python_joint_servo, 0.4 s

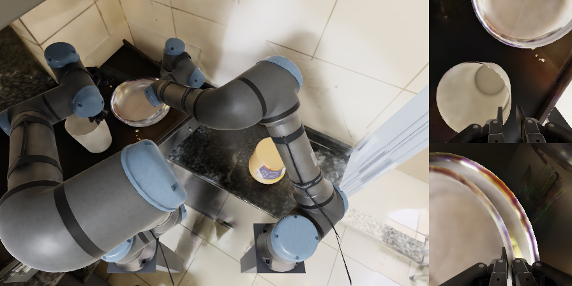R joints -49 -134 -78 -47 103 42, 637 204 225, -1 30 -96, 0 -96 -30, 4. L joints -55 -79 -121 -63 96 50, 405 401 397, 4 15 -99, -26 -95 -16, 22. Camera -109 -37 1134, 49 1 -87, 0 -100 -1
right.servo_j([-0.859, -2.343, -1.353, -0.821, 1.800, 0.732])
right.gripper.move(0.004)
left.servo_j([-0.964, -1.376, -2.113, -1.100, 1.673, 0.873])
left.gripper.move(0.022)

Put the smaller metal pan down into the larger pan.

right.servo_j([-0.858, -2.342, -1.354, -0.816, 1.800, 0.732])
right.gripper.move(0.015)
